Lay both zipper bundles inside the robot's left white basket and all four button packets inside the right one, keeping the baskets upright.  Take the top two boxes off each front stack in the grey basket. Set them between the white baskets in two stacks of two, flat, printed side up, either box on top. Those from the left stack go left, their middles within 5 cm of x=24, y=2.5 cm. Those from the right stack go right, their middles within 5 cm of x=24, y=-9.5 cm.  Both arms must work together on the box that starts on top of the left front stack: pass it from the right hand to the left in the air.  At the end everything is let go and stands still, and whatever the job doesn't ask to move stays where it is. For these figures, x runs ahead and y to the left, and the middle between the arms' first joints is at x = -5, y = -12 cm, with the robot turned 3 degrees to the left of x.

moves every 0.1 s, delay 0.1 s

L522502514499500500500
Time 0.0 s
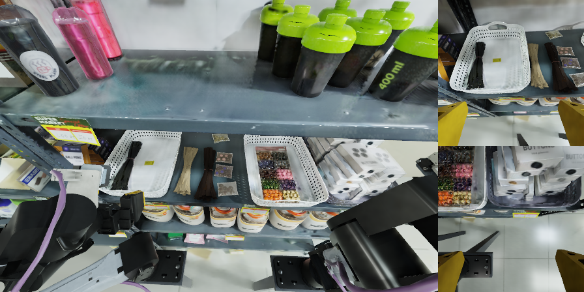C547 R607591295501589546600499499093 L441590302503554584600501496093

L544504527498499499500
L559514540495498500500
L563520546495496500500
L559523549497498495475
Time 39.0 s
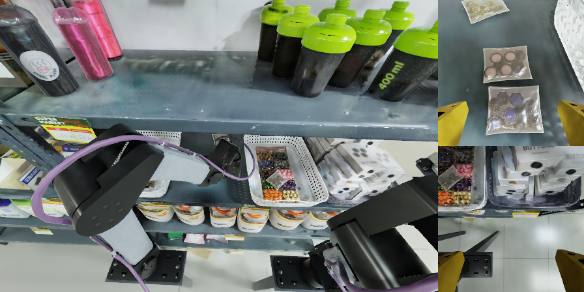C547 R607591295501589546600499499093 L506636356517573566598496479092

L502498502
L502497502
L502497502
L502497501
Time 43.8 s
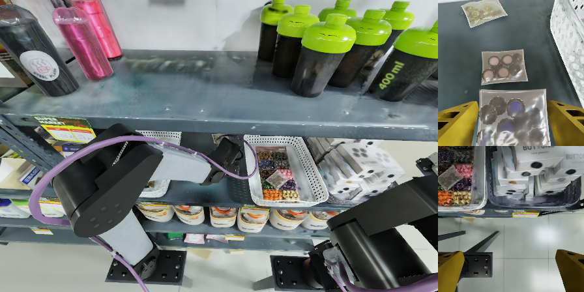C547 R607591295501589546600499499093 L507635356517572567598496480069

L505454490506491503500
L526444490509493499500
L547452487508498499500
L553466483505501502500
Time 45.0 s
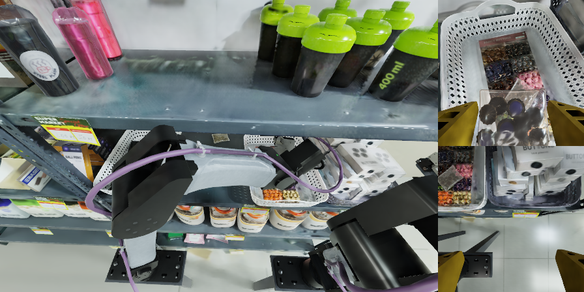C547 R607591295501589546600499499093 L554615338530570565595488470069

L548538469473508499500
L538540479478507502500
L519545486484504507500
L508547490488503509500
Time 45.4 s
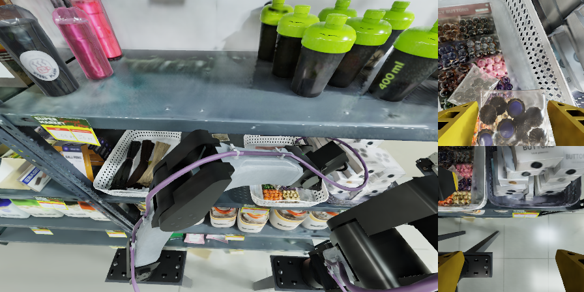C547 R607591295501589546600499499093 L570621332538579548591476467069

L500537491491502509515
L499526493493502507515
L501515494494501504510
L502512495495501503500
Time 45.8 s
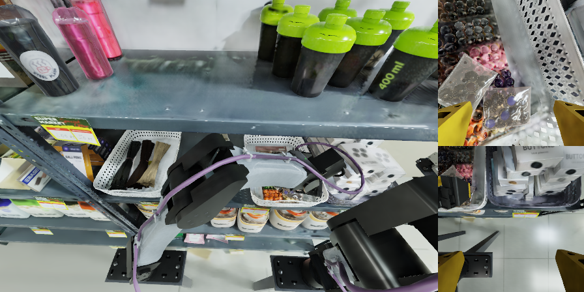C547 R607591295501589546600499499093 L570629331534583544592479467083

L501512496495501503500
L501513495495501504500
L500505496497501502500
L498496497498501500500
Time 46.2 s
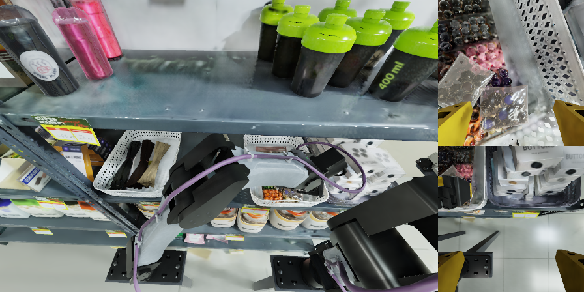C547 R607591295501589546600499499093 L571629330534584542592479467083

L498487498500501498500
L499480499501500497500
L498480499501500497500
L498480500501500497500
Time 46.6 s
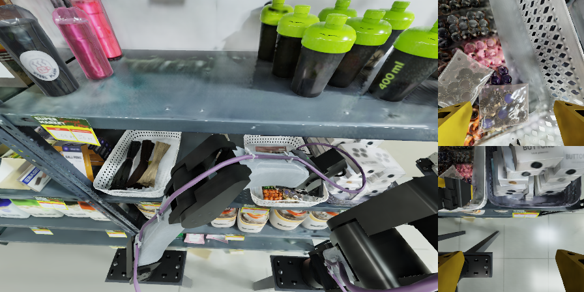C547 R607591295501589546600499499093 L571630329534585540592479467083

L499480500501500496500
L500479500501500496500
L500479500502500496500
L500479500502500496500
L500480500502500496500
L499485500501500497500
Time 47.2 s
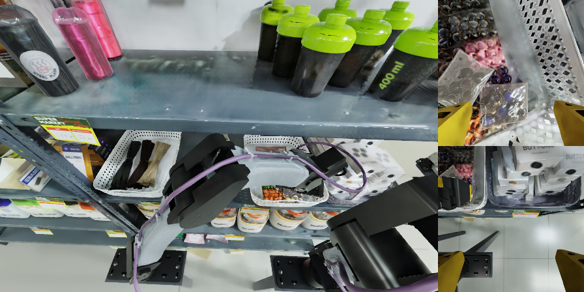C547 R607591295501589546600499499093 L571628329535585541592478467083

L499494500
L498503500
L498508500
L498508500
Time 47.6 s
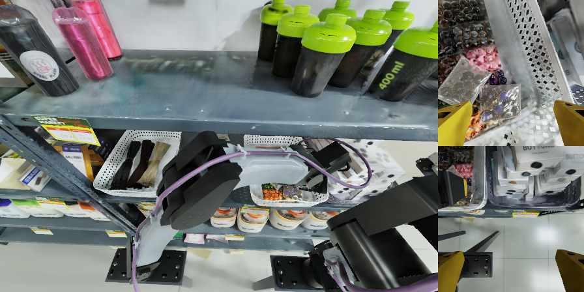C547 R607591295501589546600499499093 L572623329538583542591475467083

L498508500
L498508500
L498508499
L498507499
L499506499
L500505500
L500504500
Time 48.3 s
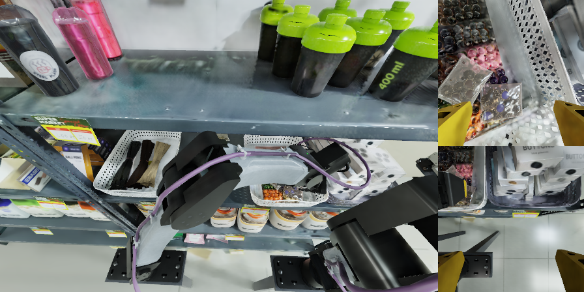C547 R607591295501589546600499499093 L571624329537583541591476467083

L500504500
L490504510508496510500
L479504519516492518500
L474501528523489524500
L476495531527489526500
L477488532528491527500
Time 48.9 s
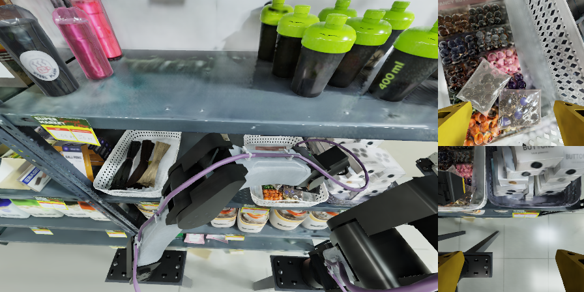C547 R607591295501589546600499499093 L566626334522582552596492472083

L476485532528492529500
L474483533528493531500
L473483533527493532500
L471483532526493534500
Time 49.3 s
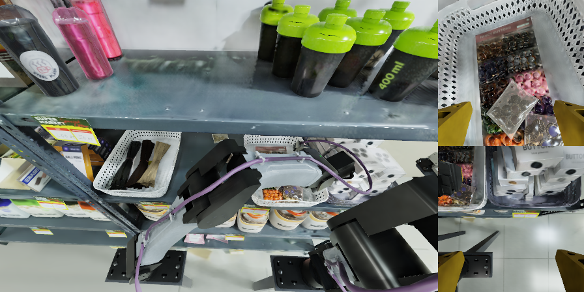C547 R607591295501589546600499499093 L561624343499571571596520481083

L470481532526493534500
L467479533525493535500
L465477534525492536500
L460475542522490535500
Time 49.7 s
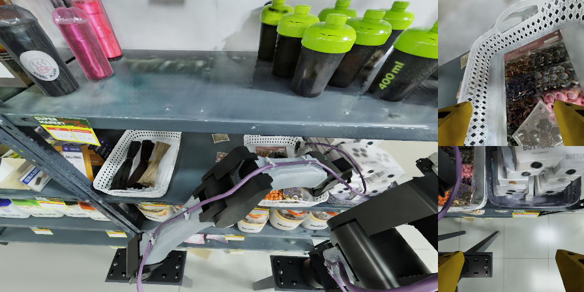C547 R607591295501589546600499499093 L555623350479552583588548493083

L455474547520489534500
L447471551516486527500
L442467552513484520500
L440464550511483510500
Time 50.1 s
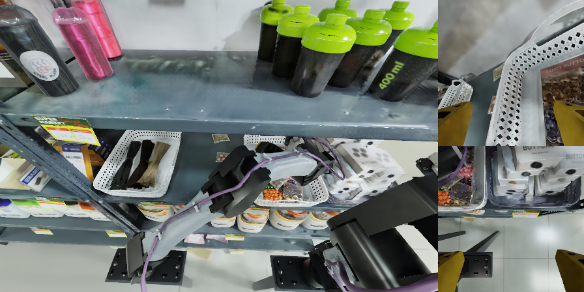C547 R607591295501589546600499499093 L543619364458532585573567511083

L438463547510482504500
L435470541505482502500
L434473537502482499500
L434492528490483501500
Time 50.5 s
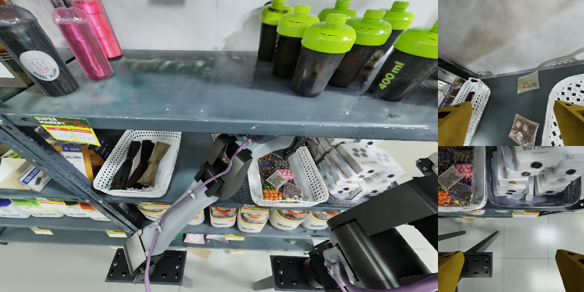C547 R607591295501589546600499499093 L524610381441527576569565530083

L436508520480485502500
L449523509472490499500
L461537499466494498500
L475544491463498494500
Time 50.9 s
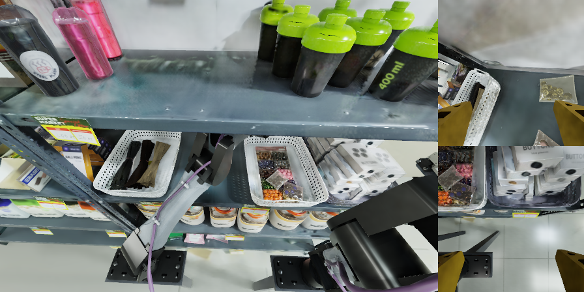C547 R607591295501589546600499499093 L505611389431541560568566532083

L483543487463500491500
L489542485465501487500
L490541485466500484500
L492537484467500481500
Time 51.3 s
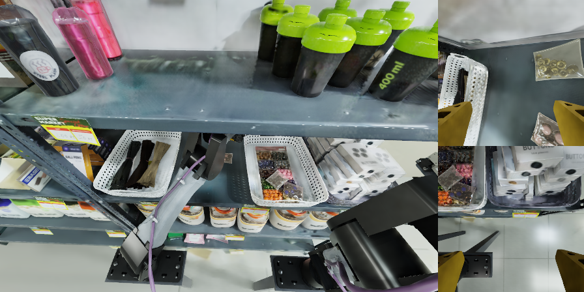C547 R607591295501589546600499499093 L500622387438566542576563514083

L495534484469500479500
L499528483471500477500
L503524482473500475500
L506519481474500473500
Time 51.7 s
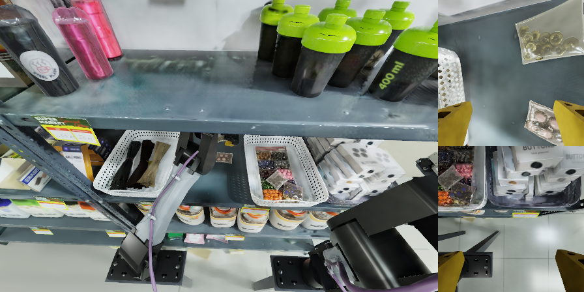C547 R607591295501589546600499499093 L498631384455587520589546501083

L508515481475500472500
L510511480476501471500
L512508479476501470500
L515508478480503475500
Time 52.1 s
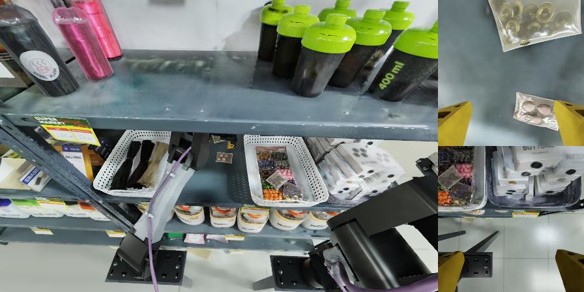C547 R607591295501589546600499499093 L500636381480598499598519497083

L515510477483504480500
L520511471487508489500
L526506471492510494500
L522495481498509496500
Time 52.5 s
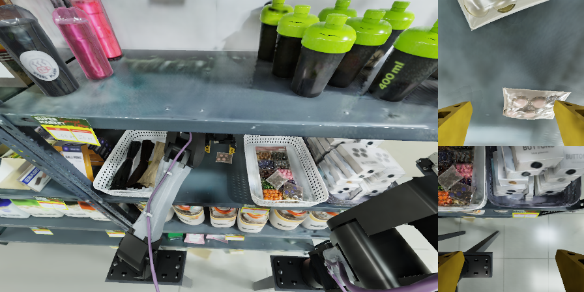C547 R607591295501589546600499499093 L502642374496598482600503495083

L519492487499508497500
L512491492500505497500
L505491496500503498500
L503491498500502498500
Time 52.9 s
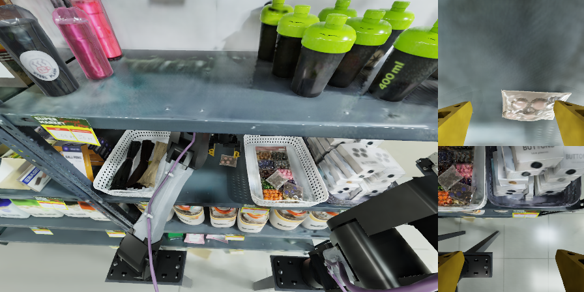C547 R607591295501589546600499499093 L507642371496598481599502489083

L503491498500502498500
L502491498
L502491498
L501492498
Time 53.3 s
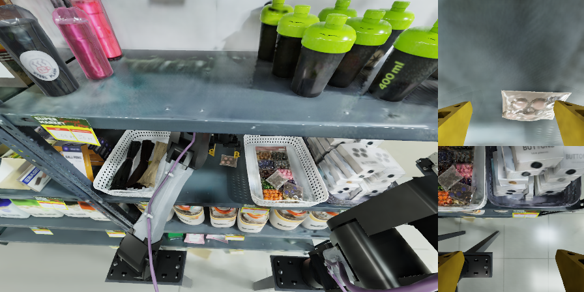C547 R607591295501589546600499499093 L507642371497598481599501488083

L501492499
L501492499
L500494498
L500496499
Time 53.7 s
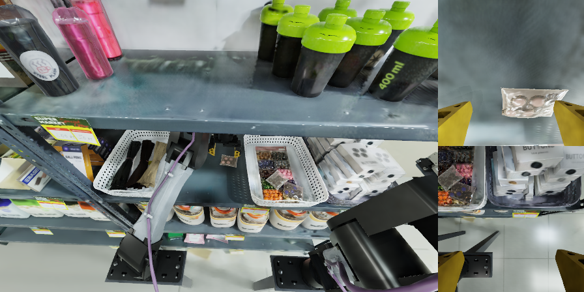C547 R607591295501589546600499499093 L507641371498598481599500488083

L500497499
hold
hold
hold
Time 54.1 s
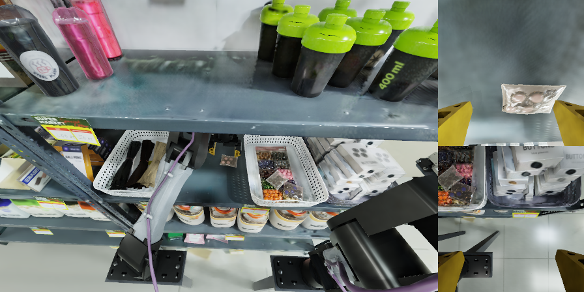C547 R607591295501589546600499499093 L507640370498598481599500488083

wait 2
L500497500496505491500
L500494500492511482500
L499491503492515475500
L496490509493516471500
L493493511496517470500
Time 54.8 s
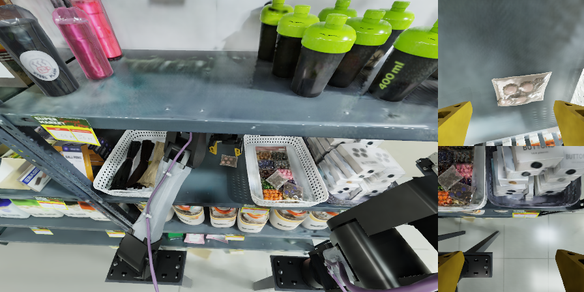C547 R607591295501589546600499499093 L508637370510596476596484478083

L496495511498519470500
L499501505499521471500
L502502503501522471500
L503507499501523472500
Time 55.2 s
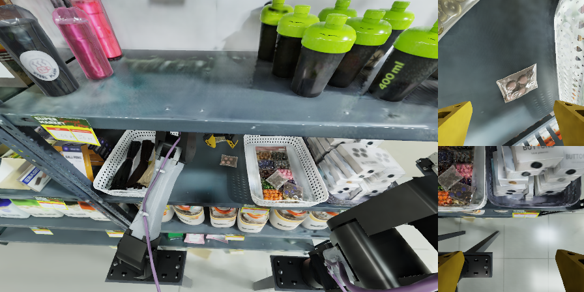C547 R607591295501589546600499499093 L507630375533591475583459461083

L503509498502523472500
L503511497504522472500
L503513496505522472500
L503516495506521472500
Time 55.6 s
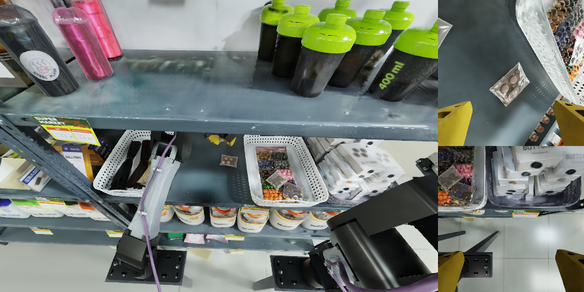C547 R607591295501589546600499499093 L507628375549582471559445441083

L505511500510521471500
L506511501513520471500
L507512502515519470500
L506517499515518471500
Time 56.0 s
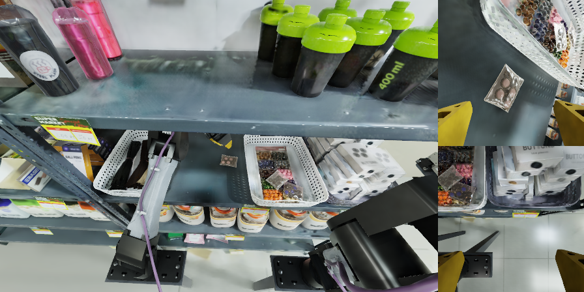C547 R607591295501589546600499499093 L508628373561572466531440426083

L506514501518517471500
L506513502520516471500
L506510502522515470500
L506509501524514471500
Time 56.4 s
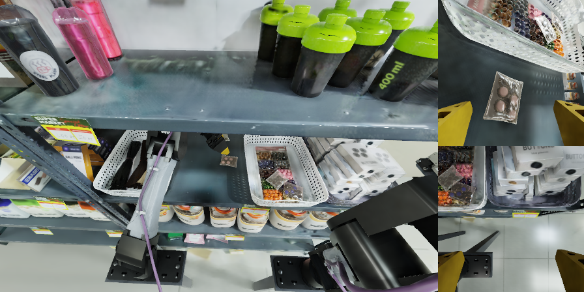C547 R607591295501589546600499499093 L510632370570561462502446416083

L505509501525513471500
L504507501527512472500
L504504502530511473500
L502505501530511476500
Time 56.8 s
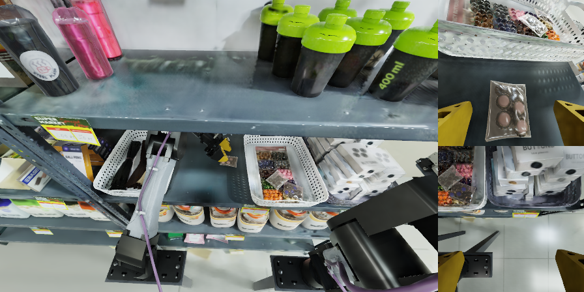C547 R607591295501589546600499499093 L512636367577551461477465409083

L501506501530511479500
L500506501525509484500
L500505498518507489500
L500502500512503492500
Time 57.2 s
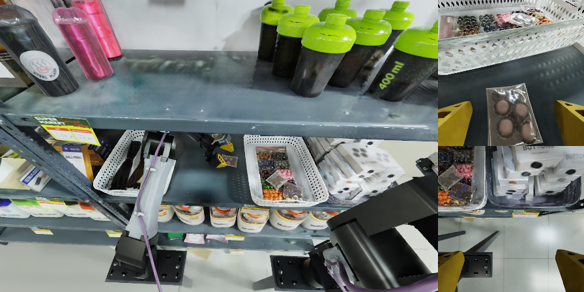C547 R607591295501589546600499499093 L512638365580547463462492408083

L500500502507501494500
L499500503504500495500
L499501503502499496500
L499501503501499496500
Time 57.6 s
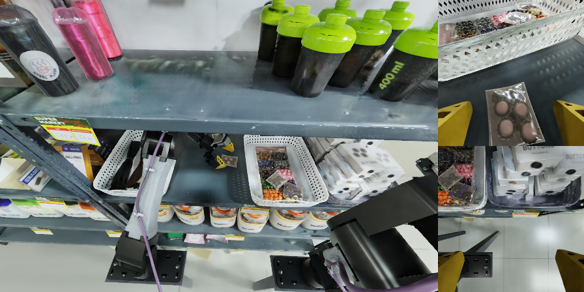C547 R607591295501589546600499499093 L512638365580548464459500409083

L500502503500498496500
L500502502500498497500
L499502501499498498500
L498502501
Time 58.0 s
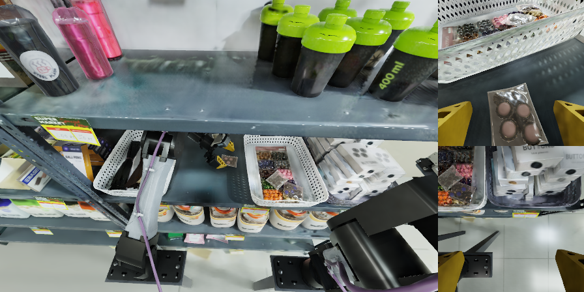C547 R607591295501589546600499499093 L513638365581546465459502409083

L498500502
L498501501
hold
hold
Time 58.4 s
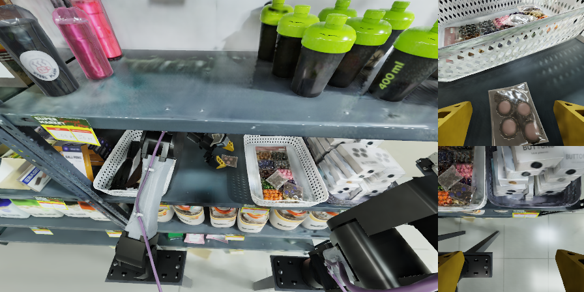C547 R607591295501589546600499499093 L512638365582545466460503408083

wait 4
L499504499
L498508500498500501500
L498512500497500501500
L498517500496500501500
L498522500495500501500
L499527499494500501500
L499525499495500501500
L499519500496500501500
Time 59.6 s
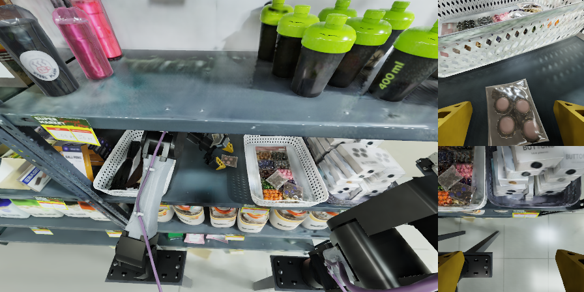C547 R607591295501589546600499499093 L512641365582545465460500408083

L500513502498500501494
L500512502498500500494
L500512502498500500488
L500512502498500500488
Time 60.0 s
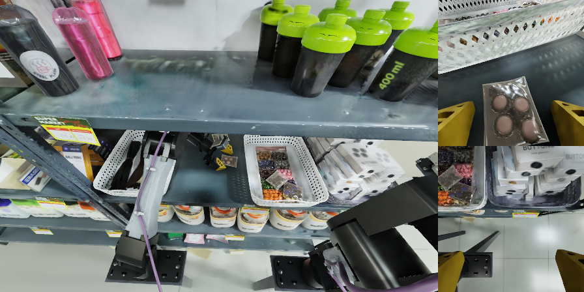C547 R607591295501589546600499499093 L512642365582545464460499408076

L499511501498500501488
L499509499498501501488
L498509498498501502488
L497509496498501503488
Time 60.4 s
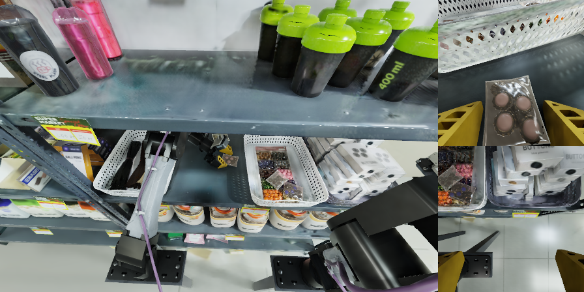C547 R607591295501589546600499499093 L513643366583543465461500408059

L497509495498501503488
L497509495499501504494
L497509495499501504494
L497499495500501503494
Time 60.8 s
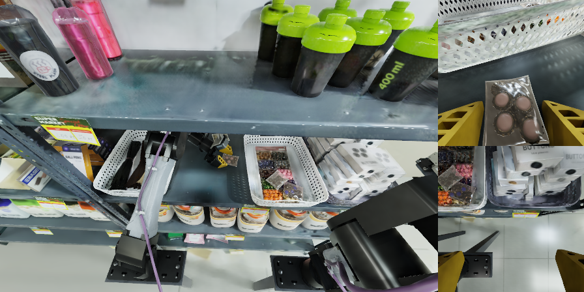C547 R607591295501589546600499499093 L513643366584542465461500408058

L497489496503501502504
L498484496503501502500
L498479496505501502500
L498480498505501502500
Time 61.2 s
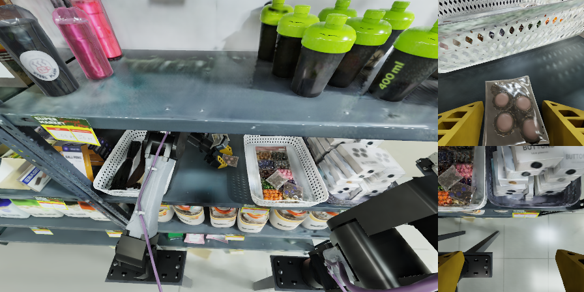C547 R607591295501589546600499499093 L512643366584542465462499408058

L499480499505501502500
L500481501505501501500
L500481502505501501500
L500480502505501501500
L500480502505501501500
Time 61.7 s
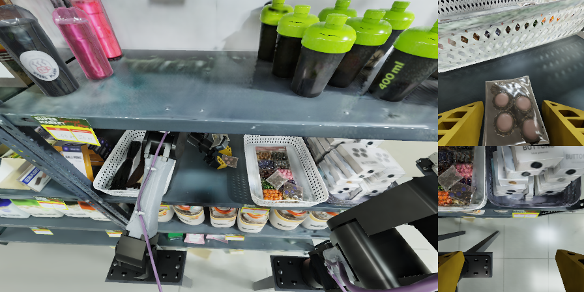C547 R607591295501589546600499499093 L512643365583543464461499408058

L500481502505501500500
L501482501504500499500
L503483501502499497500
L504485502501499496500
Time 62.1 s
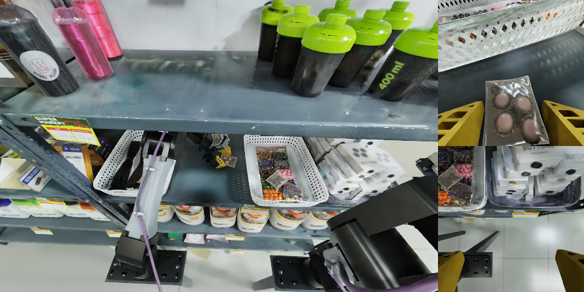C547 R607591295501589546600499499093 L511641365580548464459500409058

L505489503501499496500
L504492502500499496500
L504493502500499496500
L503494503500499496500
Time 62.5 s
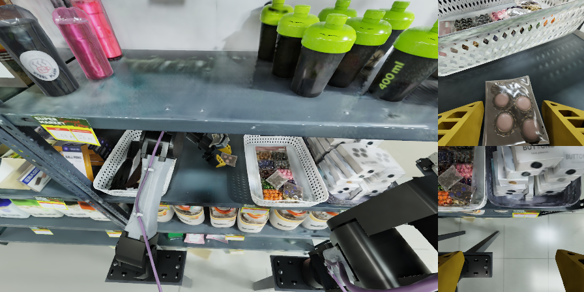C547 R607591295502589546600499499093 L511640365581547465459501409058

L503495502
L502497502
L501498502
L500499502
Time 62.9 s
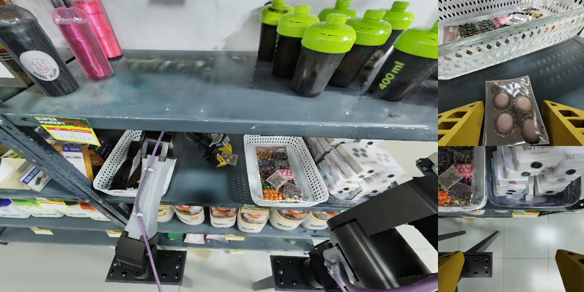C547 R607591295502589546600499499093 L511638365582545465460501408058

hold
hold
hold
hold
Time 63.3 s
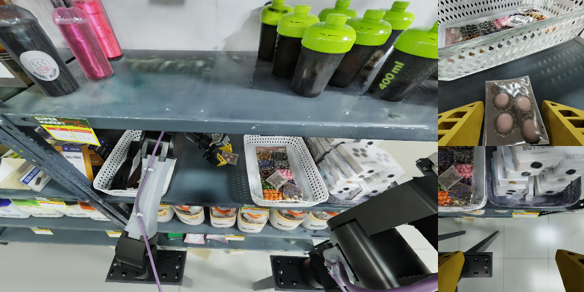C547 R607591295502589546600499499093 L512638365583545466460502408058

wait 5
L501488504490495496500
L502475507480490491500
L502462516475486489500
L499461520471483489500
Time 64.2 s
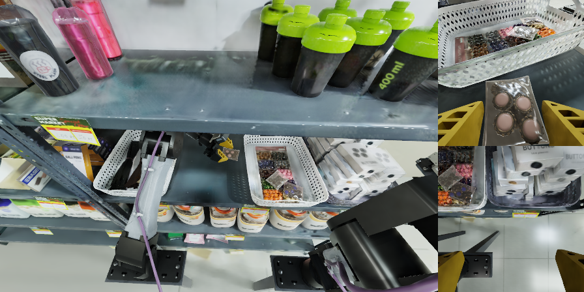C547 R607591295502589546600499499093 L513630368586539467463502407058

L508471520474488495500
L520480518479493500500
L540494508486500508500
L555505495490504514500
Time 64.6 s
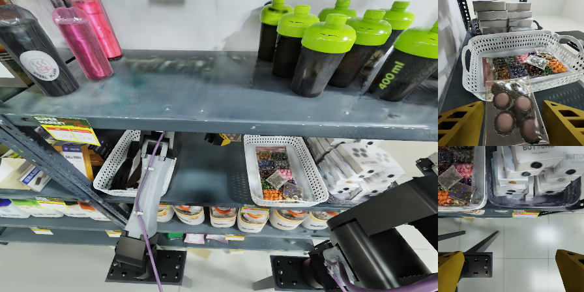C547 R607591295502589546600499499093 L515614376592530473473495404058

L567518485493505521500
L569529487497504525500
L565538493501498529500
L560542501504493530500
